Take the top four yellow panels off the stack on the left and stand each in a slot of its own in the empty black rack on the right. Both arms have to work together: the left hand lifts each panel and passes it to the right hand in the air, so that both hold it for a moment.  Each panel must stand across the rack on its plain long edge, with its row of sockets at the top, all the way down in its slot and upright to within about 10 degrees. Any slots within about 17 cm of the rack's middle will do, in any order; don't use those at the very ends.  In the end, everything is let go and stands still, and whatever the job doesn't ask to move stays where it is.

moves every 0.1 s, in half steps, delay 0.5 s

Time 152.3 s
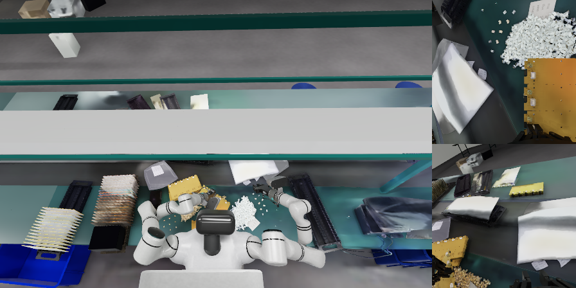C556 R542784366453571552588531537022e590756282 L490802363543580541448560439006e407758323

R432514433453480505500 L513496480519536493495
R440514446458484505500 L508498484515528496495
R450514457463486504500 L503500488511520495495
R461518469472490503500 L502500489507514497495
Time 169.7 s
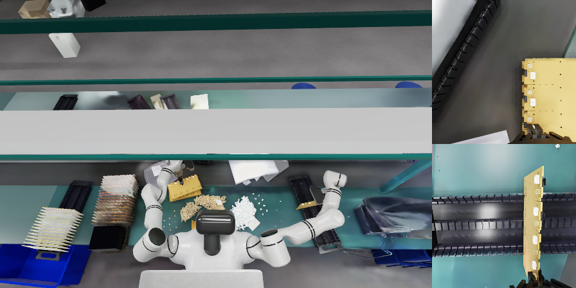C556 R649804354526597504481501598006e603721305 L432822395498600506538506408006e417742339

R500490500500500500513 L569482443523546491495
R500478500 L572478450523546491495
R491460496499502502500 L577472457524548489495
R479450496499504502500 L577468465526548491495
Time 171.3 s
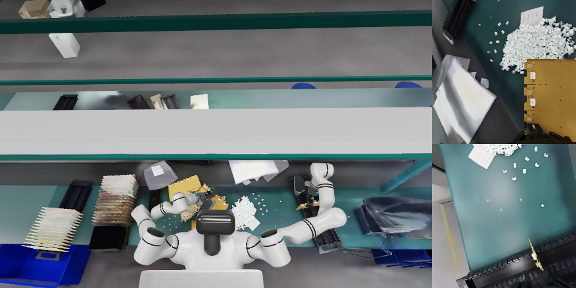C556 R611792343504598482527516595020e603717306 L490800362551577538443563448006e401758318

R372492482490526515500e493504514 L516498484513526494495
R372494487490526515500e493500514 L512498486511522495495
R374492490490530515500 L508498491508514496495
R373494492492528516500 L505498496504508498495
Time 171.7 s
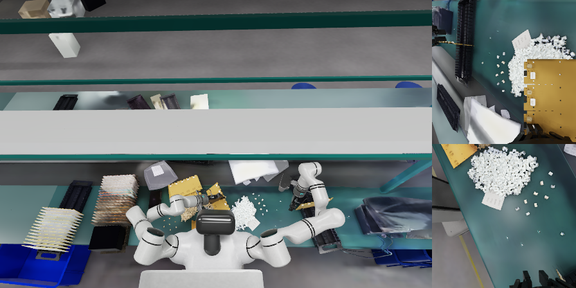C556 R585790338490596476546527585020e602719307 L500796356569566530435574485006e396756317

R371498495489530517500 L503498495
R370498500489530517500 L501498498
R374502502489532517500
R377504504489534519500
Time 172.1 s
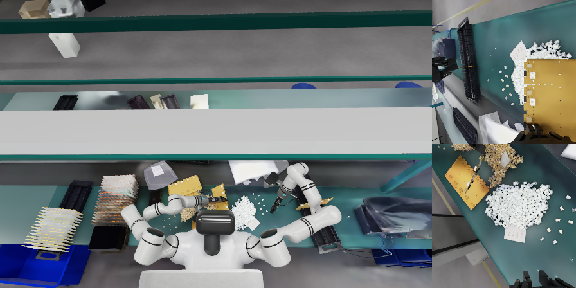C556 R559789334474593472561538570020e600723311 L503796353575562524436577502006e392752317

R395508507491532518500
R415512505490530515500
R436514505492522512500
R449516504494516508500
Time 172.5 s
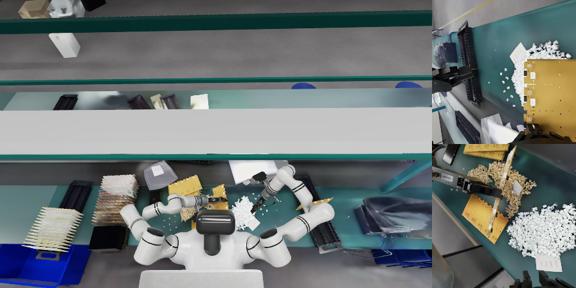C556 R533789335458587474572549549020e597729314 L503796353576561523436577503006e391752317

R466514504498508503500
R480512501499502502500
R490506501
R496502502
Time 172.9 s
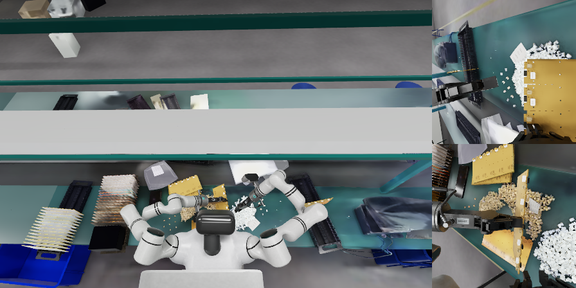C556 R515791336444580479574560530020e594736315 L503796353576561523437577503006e391752317

hold
hold
hold
hold
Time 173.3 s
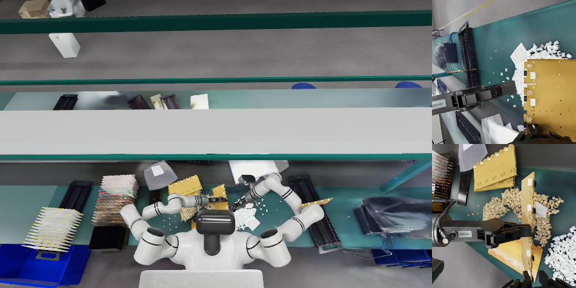C556 R510793336442579480574562526020e592739315 L503796353576561523437577503006e391752317

R490510501
R483520501501502498500
R477524502
R477524502
R483518501500500500493
R487512501500500500493
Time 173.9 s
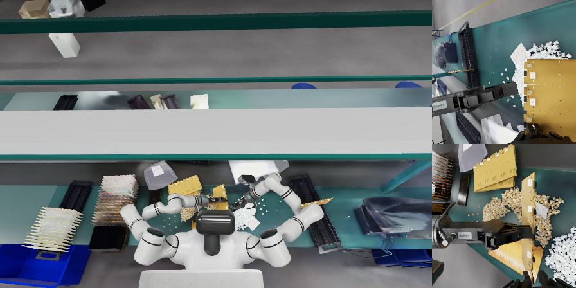C556 R509794337442579480575561526020e591740315 L503796353576561523437577503006e391752317

R494504501500500500481
R497500501500500500484
R500500500500500500493
R500500500500500500494
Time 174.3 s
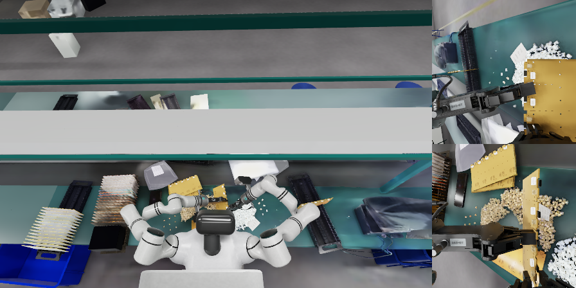C556 R505799337442579481575561526019e589743316 L503796353576561523437577503006e391752317

R500500500500500500494
hold
hold
hold
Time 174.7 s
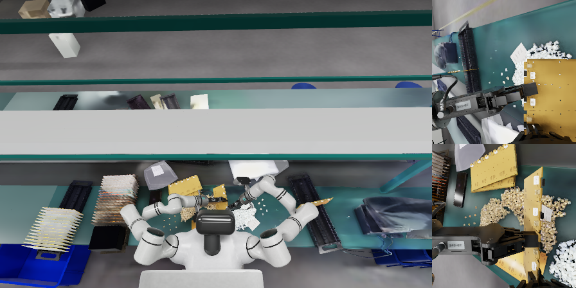C556 R504799337442579481575561526006e588743316 L503796353576561523437577503006e391751317

hold
hold
L500500500500500500514
L500500500500500500507
L500500500500500500505
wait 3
L486496503498496499500
L472492506497494501500
R514498500501496498494 L456500519491478503500
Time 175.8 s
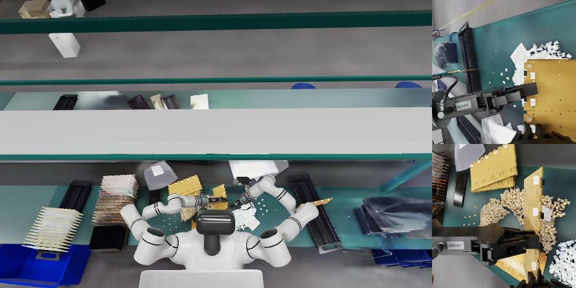C556 R504799337443580481575561526006e588743316 L503796353576561523437577503013e390751316

R529498500502492497494 L449510529485466504500
R555496501506482492494 L440522539482456505500
R573494498511470488494 L434526545479450506500
R599492496513464484494 L426532549478448507500
R615492493514462483494 L425534551478448507500
R627490494513464480494 L422536551478448507500
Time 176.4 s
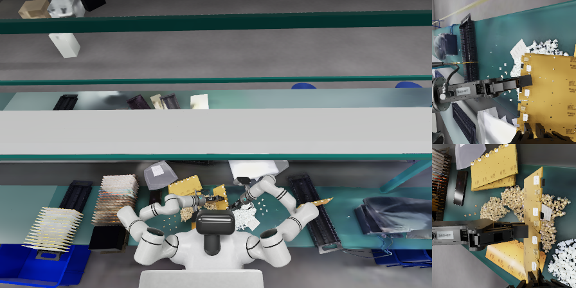C556 R507799337444580479575560529006e589742317 L496795356572564529436576490013e389752313

R631490494512464482494 L421536550479450506500
R634490494511466483494 L419534549479450506500
R636492495511470483494 L416534547478450507500
R638492496511470483494 L418532544478450507500
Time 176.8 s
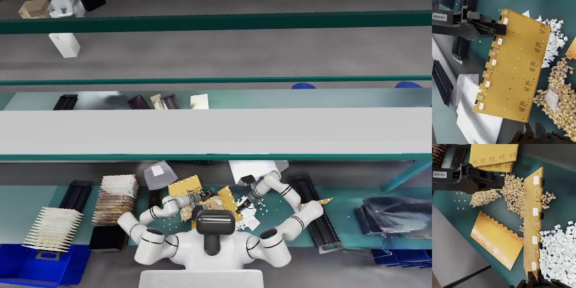C556 R525798335458587474569549553006e593735316 L481801366555572542444569455013e391757309

R639492497511472483494 L419530542479450506500
R637492500511472483494 L421528539479450506500
R639492501511472483494 L421526536477448506500
R638494503511472483494 L427522533477448506500
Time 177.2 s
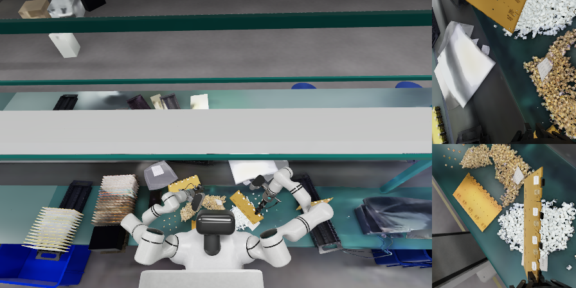C556 R551796334475593473556537575006e599726311 L464808376535581547464558427013e394759310

R638494506511472483494 L433520532478448507500
R636496509511472483494 L448516523481454507500
R636496512513470484494 L462510518483460503500
R635498513513470484494 L475508512486470503500
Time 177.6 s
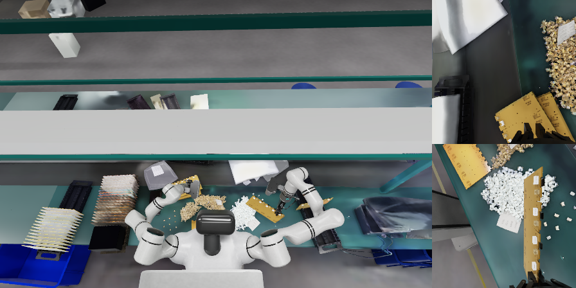C556 R579795334490597477538525589006e604719304 L447815384514589542494544410013e399758316

R634498515512470482494 L480506508489476502500
R629502519512466482494 L487504506493484503500
R626504524514464483494e504510476 L491502503496490502500
R614506523513472484494e502516487
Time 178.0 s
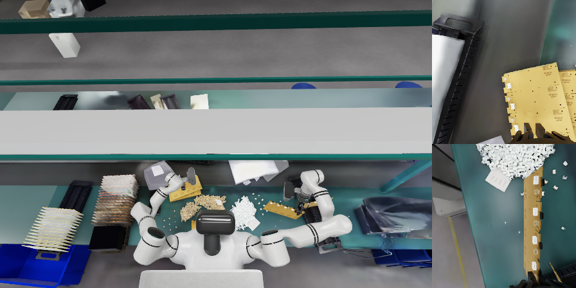C556 R606795336504599486516513598006e606715296 L435818390498595531524531408013e405755325

R599514521509480489494
R573514520504490493494
R555514518
R529514517
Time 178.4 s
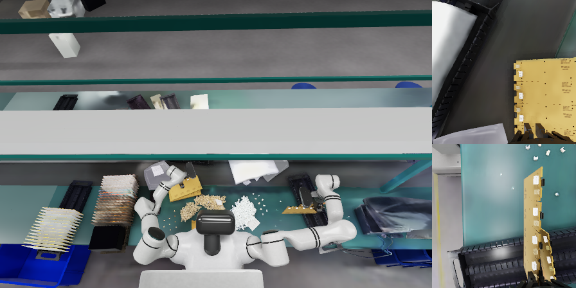C556 R633795341518598499490503599006e607714292 L432819391492596525535526410013e408753329

R515512510
R504506505
hold
hold
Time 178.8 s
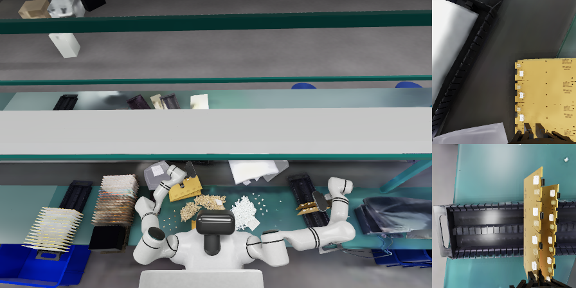C556 R649798345524597504481500598007e607716293 L432819391492597525536526410013e409753329

hold
R501502498 L499506504495500497500
R500506500500498500494 L500510507489500495500
R498508499 L498518521481500492500
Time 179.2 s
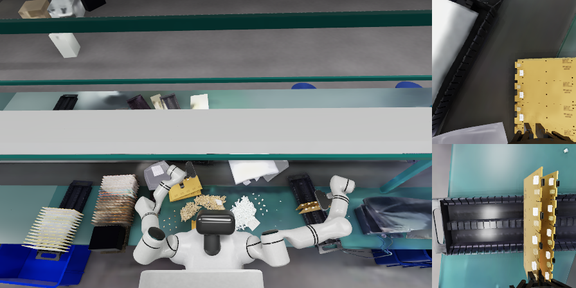C556 R651799346523597505481500598007e606718297 L431819391492597525536526410013e409752330

R498506499 L499526531476500489500
R501504498 L502514530482498491500
L506502523488500492500
L504502515496500495500
L502506511
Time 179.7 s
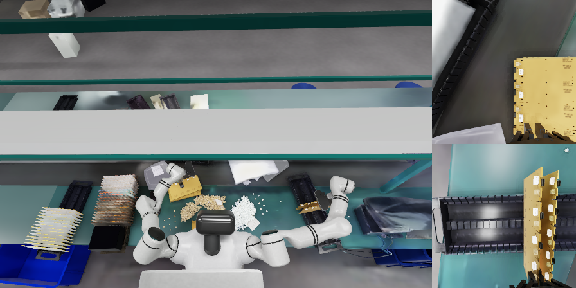C556 R651800346524597505480500598007e606718297 L431823392495599515536516408013e412749333

L501508506
L502508501
L502502504
L500502500
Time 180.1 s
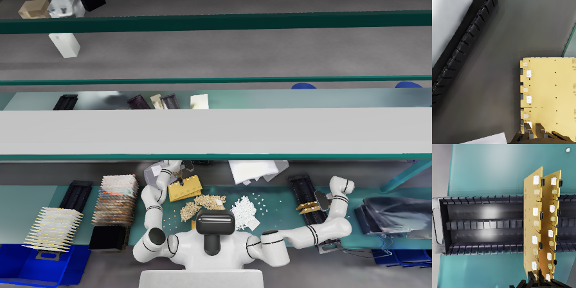C556 R651800346523597505480500598007e606718296 L431826395500600505537504407013e418741340

hold
hold
hold
hold
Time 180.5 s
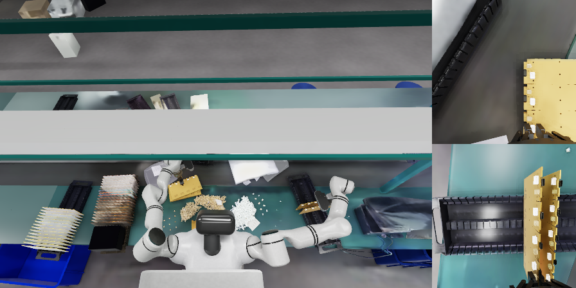C556 R651801346524597505480500598007e606719296 L431827396501600505538504408013e419740340

R500502500 L500500500
hold
L500500500500500500487
R500502500 L500500500500500500487
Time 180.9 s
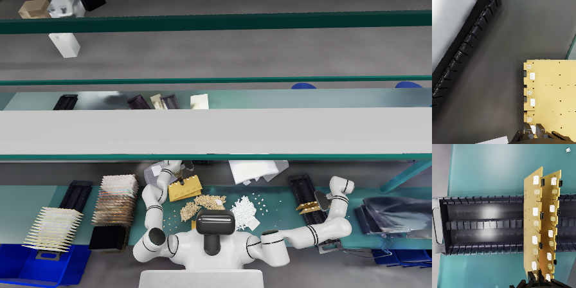C556 R651801346524597505480500598007e606719296 L431827396501600505538505408013e419741340

L500500500500500500494
R500504500 L500500500500500500495
L500500500500500500495
R500504500
hold
R499504502
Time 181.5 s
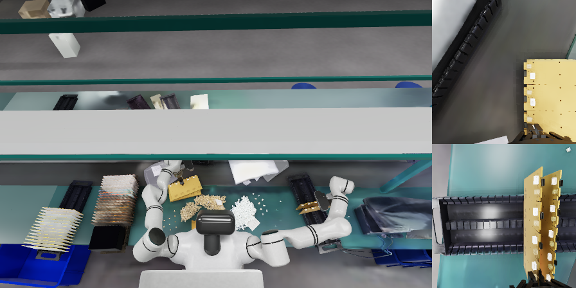C556 R651801346524597505480500598006e606719296 L431827396501600505538505407006e419741340

R497504501
hold
hold
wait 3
R498502499
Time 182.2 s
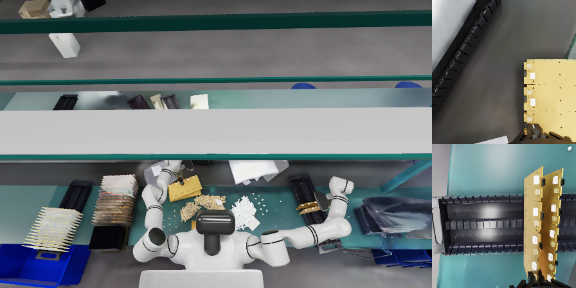C556 R651801346524597505480500598006e606719296 L431827396501600505538505407006e419741340

R500504500
hold
hold
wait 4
R502496501
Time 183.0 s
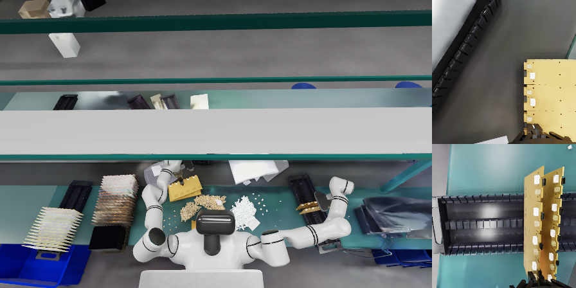C556 R652802346524597505481500598006e606719296 L431827396501600505538505407006e419741340

R503496502
R504496501
R504498501
R504498501
